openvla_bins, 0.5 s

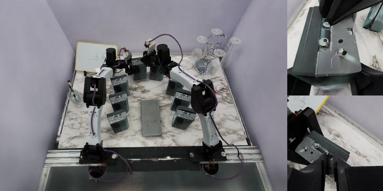R -6 -234 1004, -71 -43 56, 68 -63 38, 14. L -40 -193 1067, 97 -9 22, 19 84 -50, 59. Camera 940, 1 -50 -87

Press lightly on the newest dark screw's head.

128 128 128 128 128 128 40 128 128 128 128 128 128 136
